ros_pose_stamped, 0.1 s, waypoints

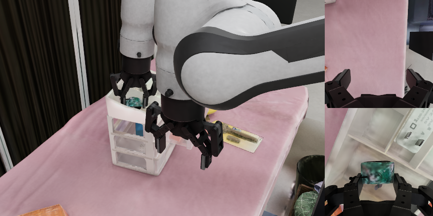R 596 24 217, 8 7 -99, -77 -63 -10, 46. L 332 245 309, -1 -1 -100, -100 1 1, 85. Camera 114 689 760, 42 -71 -57, -87 -50 -1
right_pose: {position: {x: 0.5962, y: 0.0243, z: 0.2171}, orientation: {x: -0.901, y: 0.430, z: -0.021, w: 0.047}}
right_gripper: {position: 0.0463}
left_pose: {position: {x: 0.3317, y: 0.2455, z: 0.3094}, orientation: {x: 0.705, y: -0.709, z: 0.002, w: 0.008}}
left_gripper: {position: 0.0849}

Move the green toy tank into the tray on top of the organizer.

right_pose: {position: {x: 0.5967, y: 0.0246, z: 0.2181}, orientation: {x: -0.902, y: 0.429, z: -0.020, w: 0.048}}
right_gripper: {position: 0.0574}
